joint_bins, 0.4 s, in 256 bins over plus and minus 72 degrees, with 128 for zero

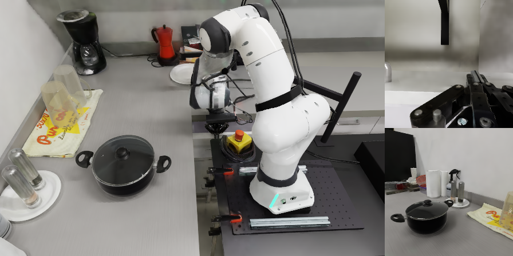R joints -57 44 -11 -127 30 155 -3, 135 -407 -53, -3 25 -97, 100 0 -3, 0. Camera 299 528 929, -3 -72 -70, -100 4 0

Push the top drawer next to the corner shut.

125 132 131 133 129 144 126 0
